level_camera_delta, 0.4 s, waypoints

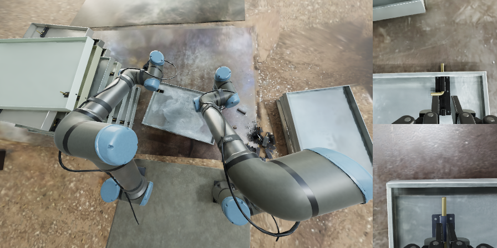R 184 759 336, 13 99 -5, -30 0 -95, 7. L -283 739 483, -34 93 11, 30 -1 96, 17. Camera 836, -6 98 21, 100 6 0

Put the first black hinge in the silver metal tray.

R501547508500499501493 L500500500500500500501
